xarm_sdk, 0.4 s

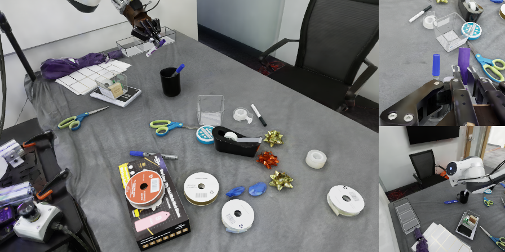R 667 92 242, 20 -74 -64, -96 -27 1, 14. Camera 264 -724 629, 40 63 -67, 82 -57 -6
arm.set_servo_cartesian([666.5, 92.1, 242.0, 179.2, -50.0, -74.0])
arm.set_gripper_position(134)

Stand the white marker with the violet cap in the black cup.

arm.set_servo_cartesian([700.2, 54.3, 248.0, 184.9, -71.3, -77.1])
arm.set_gripper_position(2)
